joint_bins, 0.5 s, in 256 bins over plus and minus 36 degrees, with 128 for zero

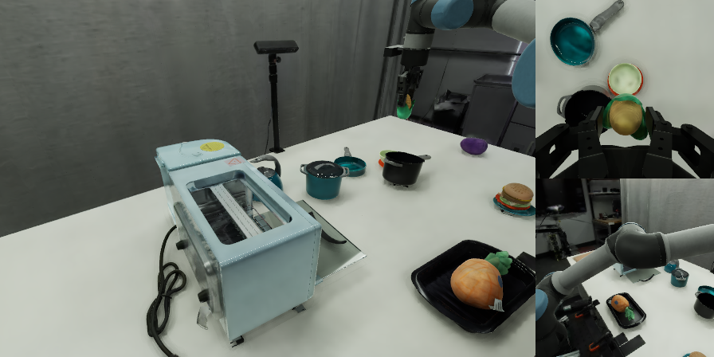R joints -212 -30 20 -80 -90 -42, 796 -341 243, -1 0 -100, 17 -98 0, 46. Camera 280 555 508, 71 -48 -51, -57 -82 -2

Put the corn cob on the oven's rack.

128 132 114 138 128 128 18
